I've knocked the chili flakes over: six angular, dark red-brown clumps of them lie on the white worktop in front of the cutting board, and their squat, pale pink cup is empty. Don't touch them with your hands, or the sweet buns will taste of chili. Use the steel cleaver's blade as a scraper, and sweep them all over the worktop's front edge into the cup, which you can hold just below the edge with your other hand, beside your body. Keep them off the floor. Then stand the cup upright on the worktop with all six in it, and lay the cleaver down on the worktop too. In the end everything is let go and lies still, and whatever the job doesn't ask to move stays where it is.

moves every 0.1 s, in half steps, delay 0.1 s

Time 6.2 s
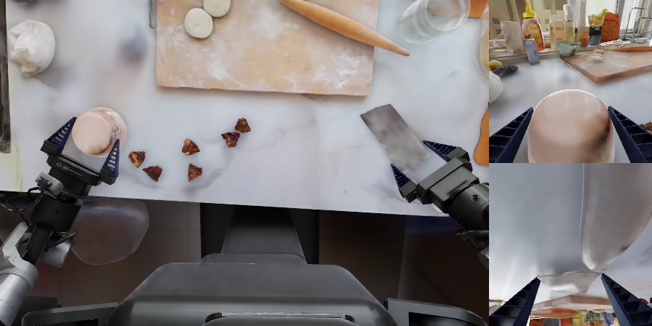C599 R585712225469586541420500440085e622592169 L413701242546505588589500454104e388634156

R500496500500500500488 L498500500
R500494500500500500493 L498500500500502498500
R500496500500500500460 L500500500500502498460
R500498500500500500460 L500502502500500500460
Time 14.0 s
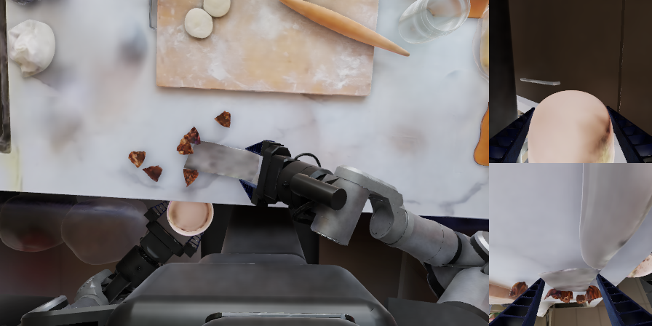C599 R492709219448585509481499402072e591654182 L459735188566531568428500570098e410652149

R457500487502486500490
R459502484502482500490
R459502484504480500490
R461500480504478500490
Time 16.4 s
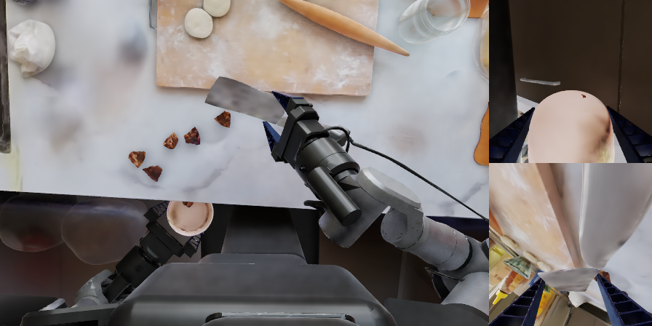C599 R507695252461575554476548416072e594653180 L459735187566531568428500569098e410652148

hold
R502500504
hold
hold
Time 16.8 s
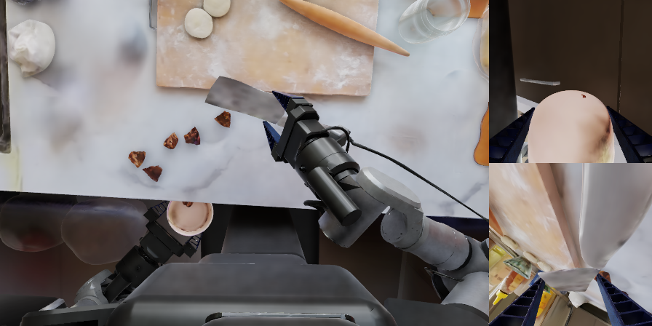C599 R507695252461575554475548416072e594653180 L459735187566531568428500570098e410652148

hold
hold
hold
R514498503506500500490 L502500502
R526496506512500497490 L504502502
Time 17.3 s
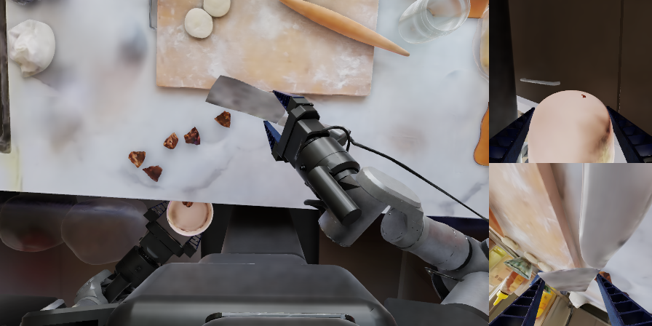C599 R507696252462575554475548416072e594653180 L459735187566531568428500570098e410651148

R532498504514498495490 L506502502
R530496504514498497490 L506502500500502500490
R520522503508498498490
R506548498
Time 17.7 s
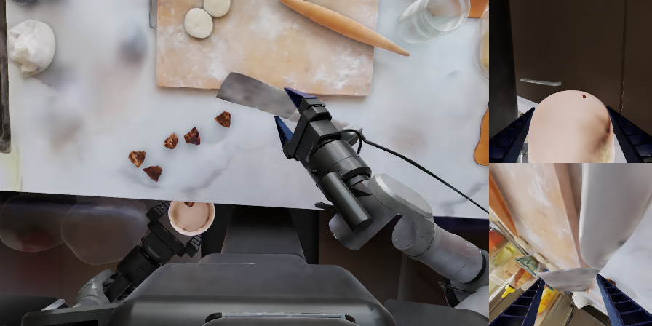C599 R513695255463570561477557421072e598649174 L460735188567531568428500570098e410652148

R499552490
R495542482
R490526471486508507490
R487518459473516512490
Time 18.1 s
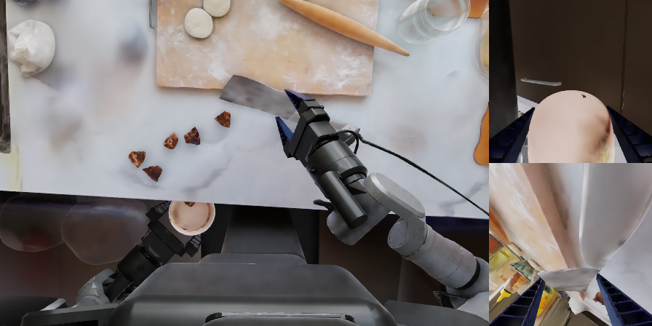C599 R514704253463570561476556421072e597650170 L460735188567531568429500570098e410652148

R481512445463520516490
R476512437459524521490
R470512434459516521490
R466512434461510520490
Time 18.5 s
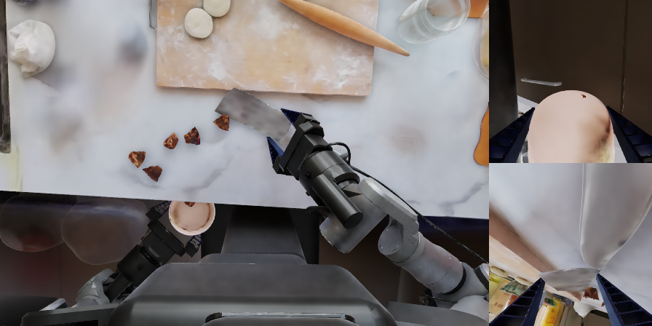C599 R510708241462581545459529414072e592653167 L460735188567531568429500570098e410652148

R464510440463500518490
R460510438463494518490
R463508448477486509490
R461506448486480505490
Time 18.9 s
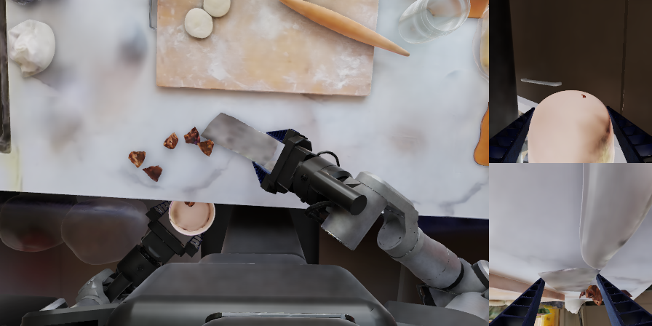C599 R502710228451584523457500410072e591654169 L460735188567531568429500570098e410652148

R457500451490476503490
R459500456494476500490
R466498466500478500490
R470500468500478502490
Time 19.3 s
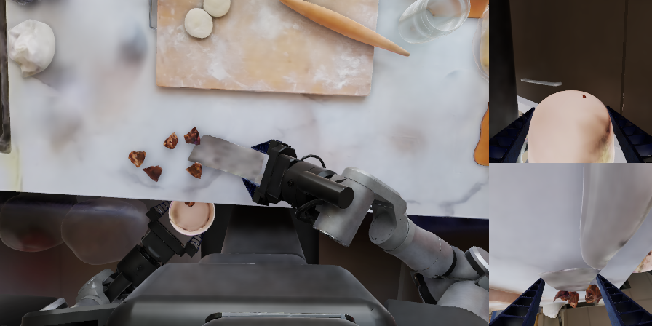C599 R494710219448585510472494404072e590656174 L460735188567531568429500570098e410652148

R479500477500484502490
R485500485500488500490
R491500489500494500490
R494500494
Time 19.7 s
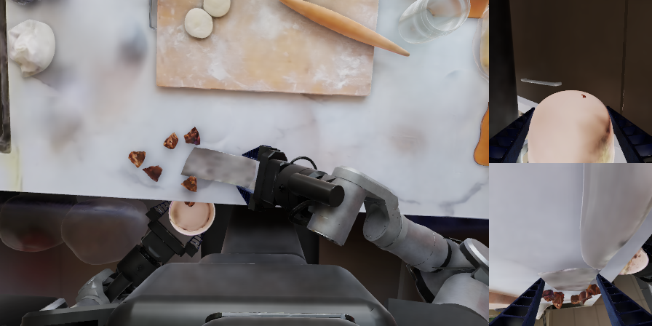C599 R491710216446584506481494402072e588656177 L460735188567531568429500570098e410652148

R496500496
R496500494
R498500494
R498500494
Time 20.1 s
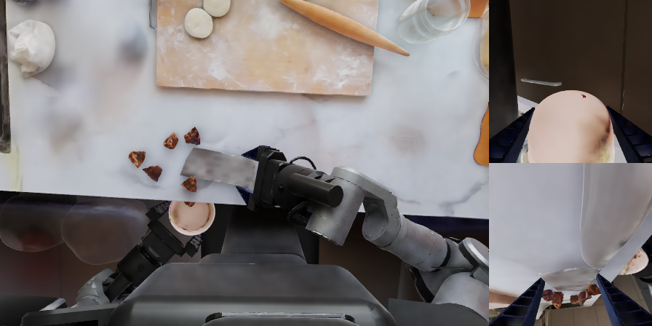C599 R490710216447584505482495402072e588657177 L460735188567531568429500570098e410652148

hold
hold
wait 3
R495498490500490500490 L500498500
R493498480500480500490 L498498500500502500490
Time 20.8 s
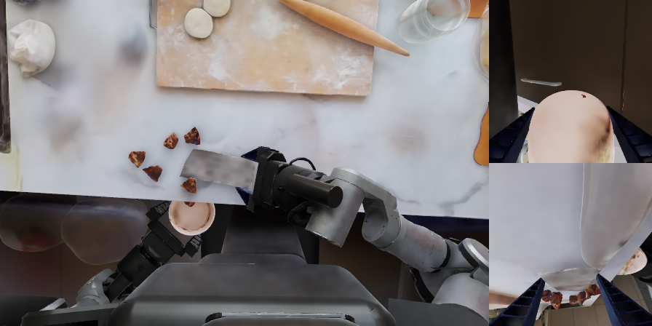C599 R490710215446584504483494402072e588657177 L460735188567531568429500570098e410652148

R493502480504476498490
R497504480506476498490
R497502478504472500490
R499502478506472498490
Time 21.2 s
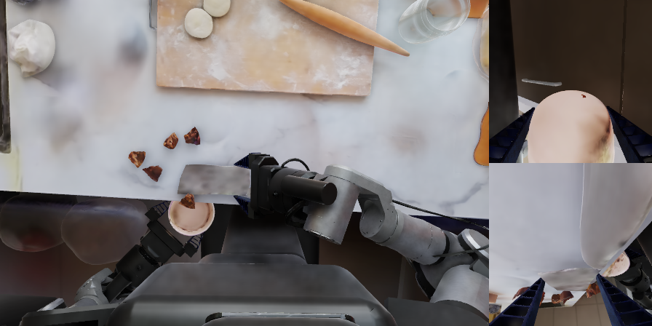C599 R488709211445584498498497400072e588657181 L459735187567531567429500571098e410652148

R500484502508484498490
R499462520506494500490
R497440548510502501490
R496428560514504501490
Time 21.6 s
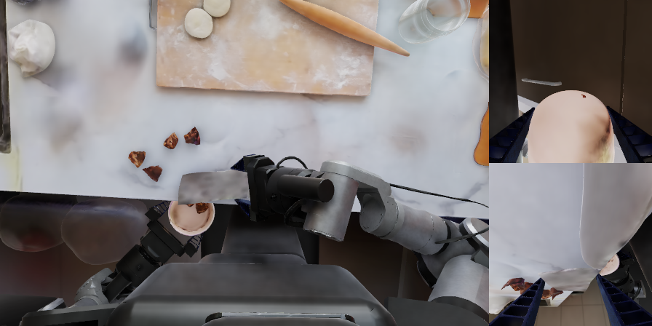C599 R487704210446584495511501401072e587656187 L460735188567531567429500571098e410652148

R490450599524528499490 L494498500502498500490
R488476635532552496490 L488498501502496500490
R489490619526552496490 L484500501500494500490
R490496599520544497490 L482500503498494500490
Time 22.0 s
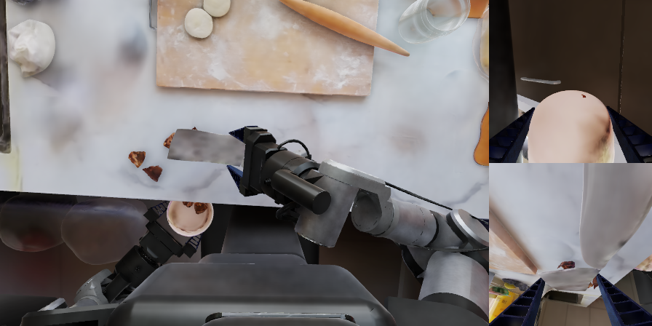C599 R485696233450583523486519403072e581659190 L458734188567530568429500570098e410652148

R494502570514532497490 L490500501
R497502546510522499490 L494500500
R501528520504510500490
R500552506
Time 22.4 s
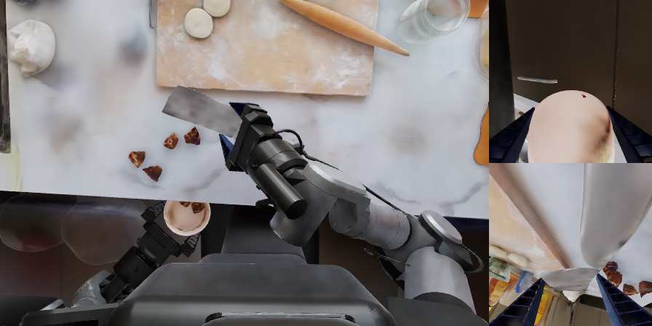C599 R484696246457580542467529410072e573662187 L457734188566530569427501569098e410651148

R504564494
R501560490
R495540484488490501490
R491522483478478503490
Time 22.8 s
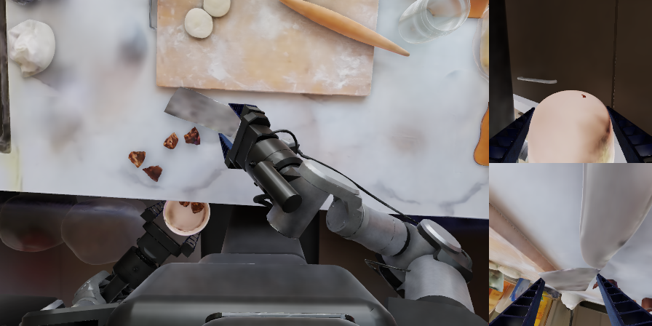C599 R482706244456581539468527409072e574662185 L457734188565531569427501568098e410651148

R493508488474468506490 Le507500492
R493510480470462506490 Le507500492
R498506470484468501490
R503504458498476498490
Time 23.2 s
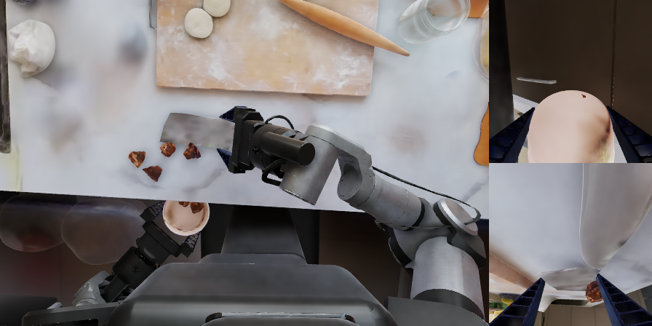C599 R479709237446584511491507401072e577659195 L456734188565531570427501568098e410651147

R506502436498484498490 L504500498
R508502433498492498490
R509502443
R507502449
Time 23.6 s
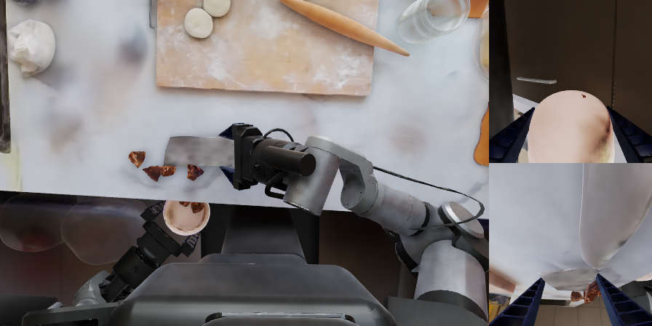C599 R480709226446584505501507400072e579659192 L457734188565531569427500568098e410651147

R506500464
R504502472
R503502488
R504502496
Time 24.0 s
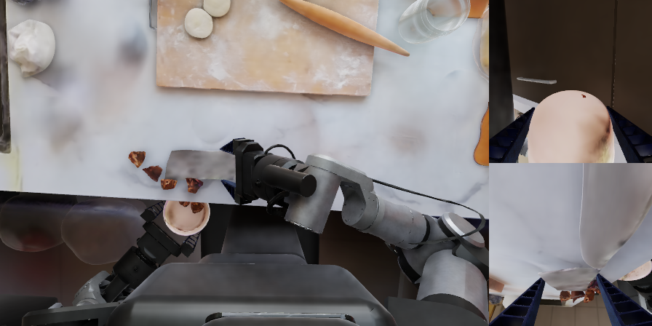C599 R480709219446584505501506400072e581659188 L457734188565531569427501568098e411651146

R504502502
R504502502
R504502502
R504502502
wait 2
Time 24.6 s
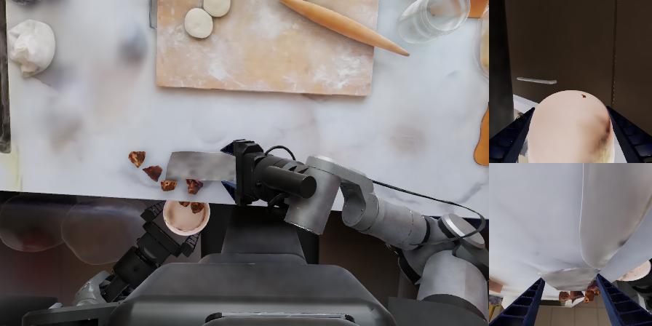C599 R481709219446584505501506400072e581659188 L457734188565531569427501568098e411651146

hold
R494500500500494502490 L492500502502496502490
R488502499500486504490 L484500503502490502490
R482502501500482504490 L482500501500490500490
R482500497500480500490 L482500501500492500490
R480500495502480500490 L488498503
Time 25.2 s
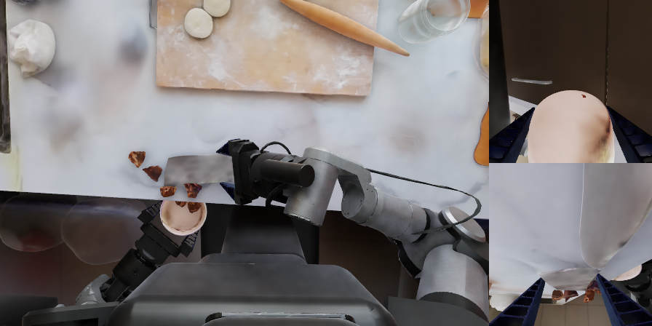C599 R478709218445583498511505401072e580659191 L454734188561531573424500564098e412651146

R481500489502480500490 L496498500
R487500489500484500490
R489500489500488500490
R493500488500492500490 L508498502500504500490
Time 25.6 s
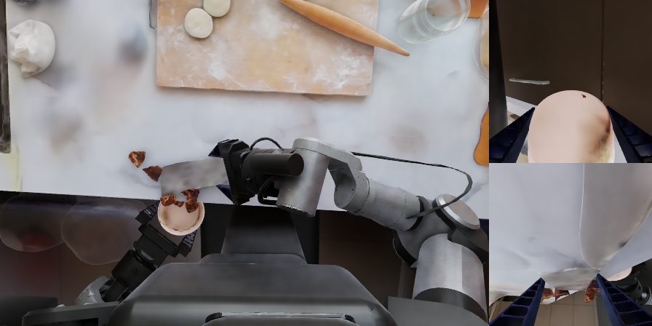C599 R475709216445583492523506403072e577659196 L453734188560531574423500563098e412651145

R493500484500492500490 L516498501500506500490
R493500482 L524502499500510500490
R493500478 L530504496500512500490
R494498474 L524502501502510500490
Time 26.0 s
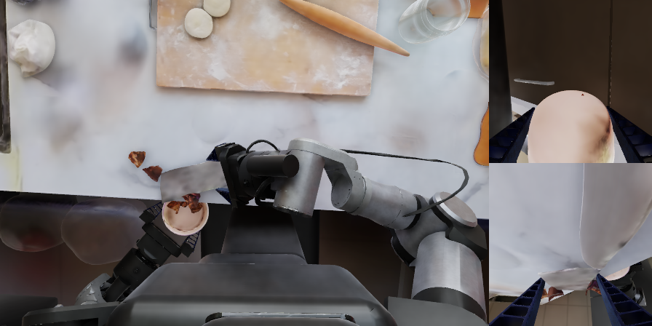C599 R475709214446584490527506404072e577659197 L456735188563532570426500567098e411651146

R496498472 L518498501502508500490
R497498476498500502490 L510500499
R497500478498502500490 L504498500
R496484498
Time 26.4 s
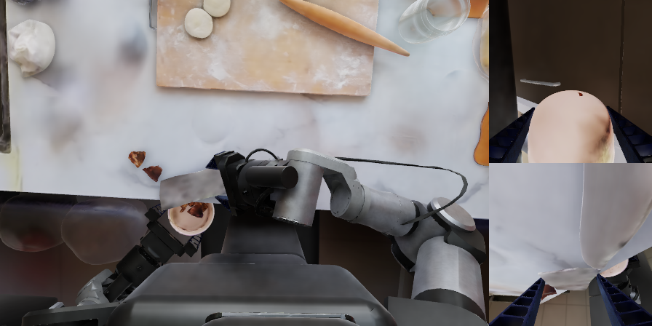C599 R474709210446583490527506404072e577659194 L459735188566531568429499570098e411651147

R493466512
R486444533
R484434539504500502490
R470450564504506504490 L488498501500494498490
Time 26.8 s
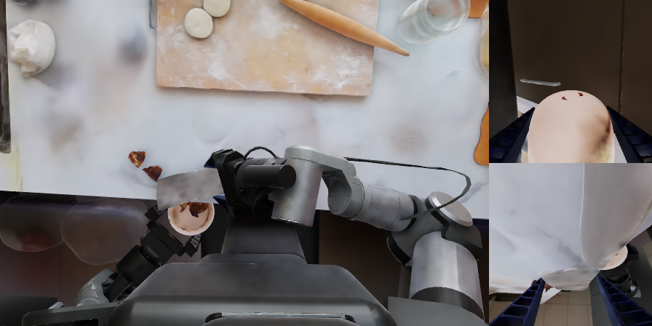C599 R474704211447584489526504403072e575659197 L459735188566531568429499570098e411651147

R457474583504510504490 L474498504502486498490
R450494599504516500490 L456498505502476500490
R444500604502516500490 L446498503502472500490
R450500593502514502490 L442498504502472498490
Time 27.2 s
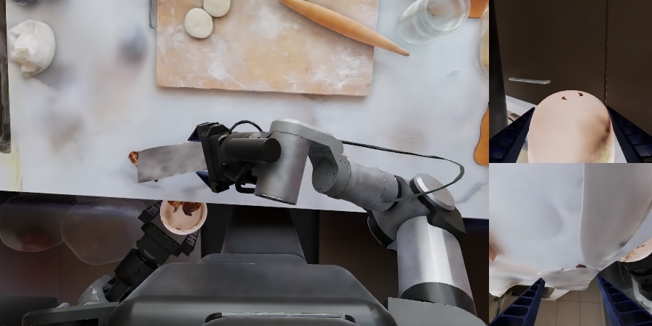C599 R465698229445583496518507402072e565658207 L453734189558529576421499561098e414653146

R459500581502512500490e467474550 L444498505502472498490
R470500558502510500490e483474547 L448498505502474500490
R479500541502506500490 L456498503502478500490
R491528517 L466498502502484500490
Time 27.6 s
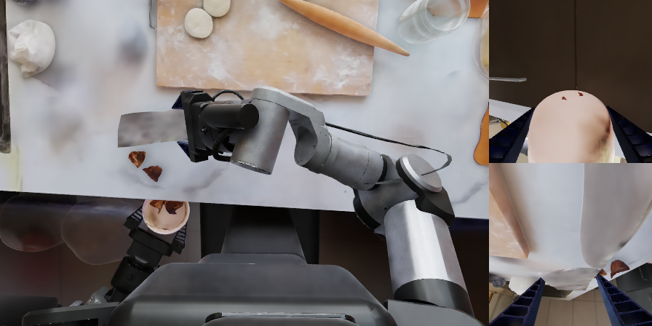C599 R457698243444583501510508401072e558654215 L443733190544528586411500546098e420655146

R494548504 L476498501502488500490
R500560492e510502495 L486500501502492500490
R499556484e512500497 L494500498
R503534478498496498490
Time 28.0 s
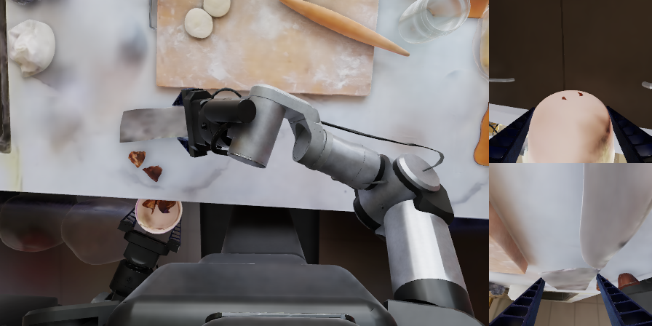C599 R456706244444583502509508401072e558655215 L439733190538528588408499539098e422655144

R502512470496494498490
R503502458498494500490
R505502448500494500490
R505502448e520502493
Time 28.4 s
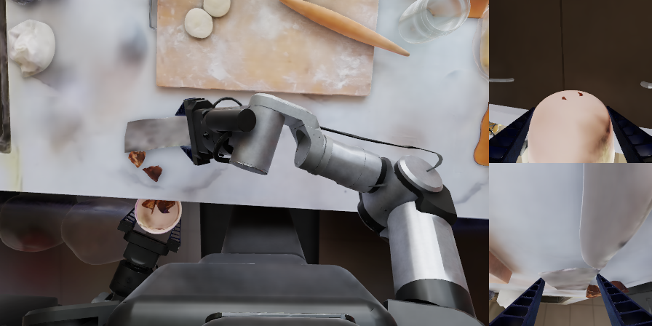C599 R457709238445583499512507401072e560655214 L439733190537528588408499539098e422655144

R503500456e518500495
R502498470
R501498478
R501500488
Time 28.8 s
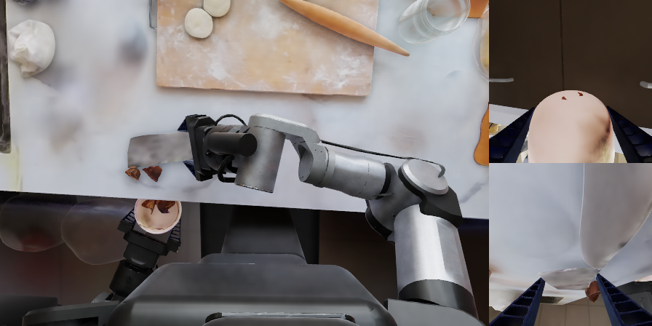C599 R458709230445583498513507401072e563656212 L439733190537528589408499539098e422655144

R500502494
hold
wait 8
R489498489500504502490 L486500501500494498490
R481498477500508504490 L472500502502488498490
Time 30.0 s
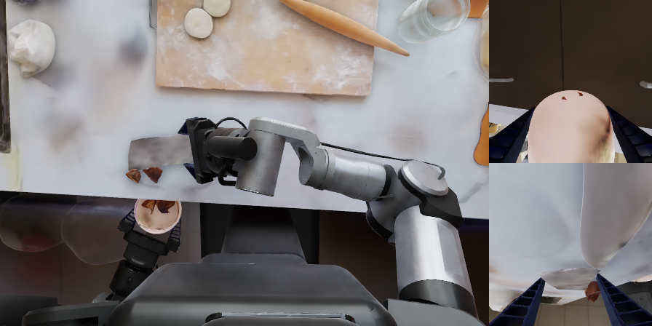C599 R458709229445583498513507401072e563656211 L439733190537528589408499539098e422655144

R477498453498516504490 L480500501502492500490
R482498443498524500490 L492502500
R492500436492518500490
R501500444488510501490e507508476
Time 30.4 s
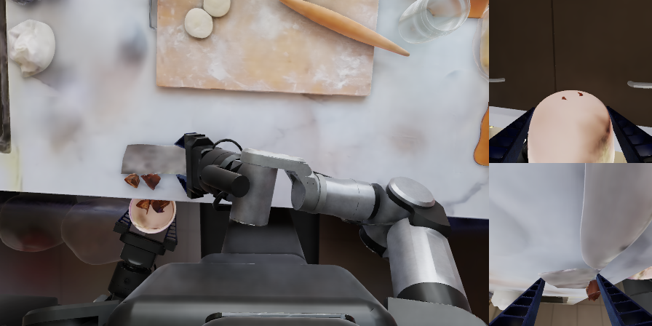C599 R454710221444583505499506400072e561661203 L436733190533528590406500534098e423655143

R509502455488504499490e514500495
R509502455488496501490
R506502462490490501490
R504500466494488500490
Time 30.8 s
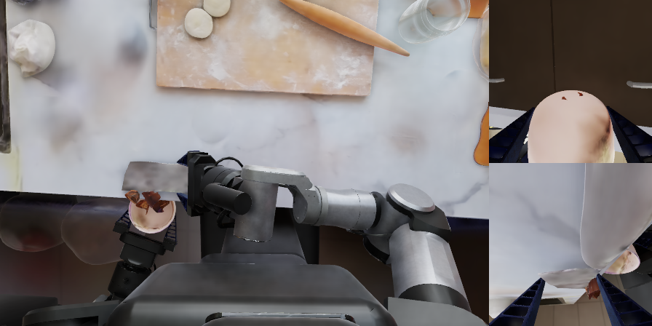C599 R455710211444583498498496400072e563661200 L435733190533528590406500534098e423655143

R503500478498490498490
R501500486498492498490
R500498494
Re503494512
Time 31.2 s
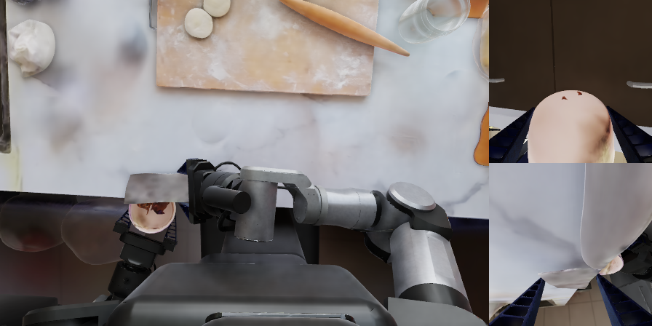C599 R455710206444583492504493400072e563661201 L435733190533528590406500534098e423655143

Re503496512
hold
hold
hold
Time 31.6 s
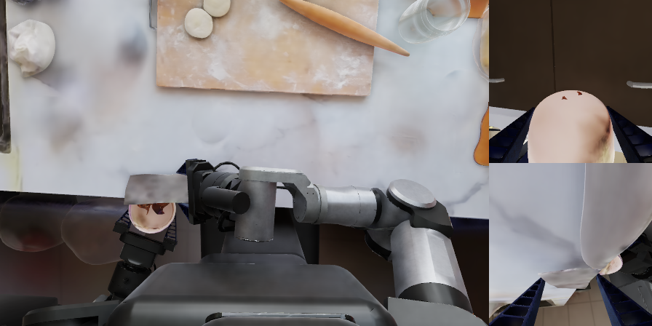C599 R455710206445583492504493400072e563661202 L435733190533528590406500534098e423655143

R513490513 L499496490500500500490
R521478523502502500490 L499494480
R540470538 L494486468
R552466539504502502490 L492480462
R573478542506504500490 L488454471508494500490
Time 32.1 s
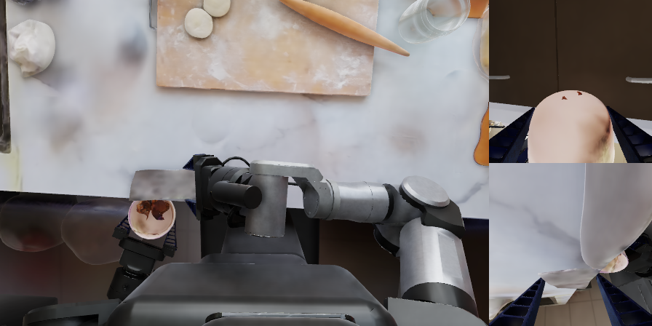C599 R460706209445583492504493400072e567659204 L435732187533529590406500534098e422653141

R582488533504504500490 L485430485514488497490
R590496531504504500490 L482410493518484497490
R592496530504504502490 L480400497518482497490
R592496528504504502490 L483408509518482495490
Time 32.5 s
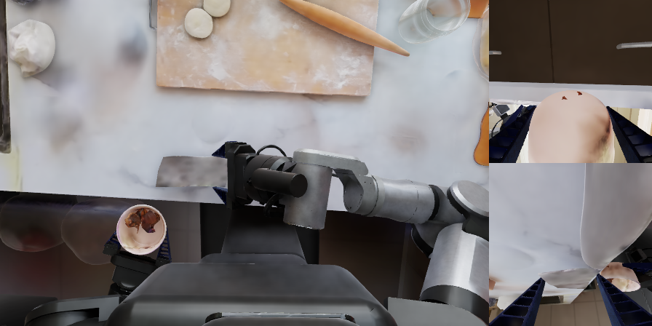C599 R479704217445583497501497400072e585652202 L432716183525520595403499526098e421643129

R592498528504506500490e578458465 L485418521518484495490
R590498529e570456464 L491450555514488497490
R588498527502504500490 L495476578510490499490e514496493
R574506526 L498490598512490499490e516518505
